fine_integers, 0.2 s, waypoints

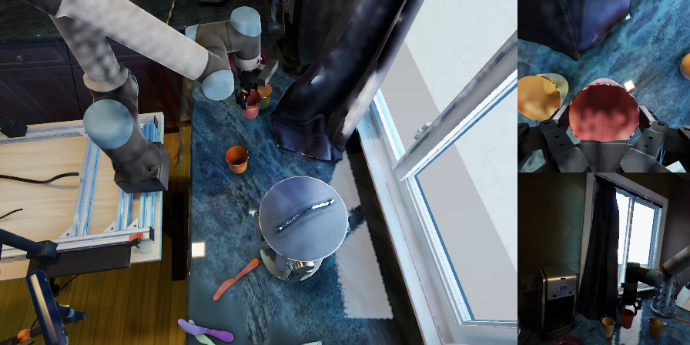R 376 190 150, 0 0 -100, -50 -87 0, 74. Camera 365 -475 892, 3 45 -89, 100 -7 -1
37602,19025,14996,-30328,8117,42,7448

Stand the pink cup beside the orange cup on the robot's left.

32268,12993,10823,-30311,8121,-24,4262
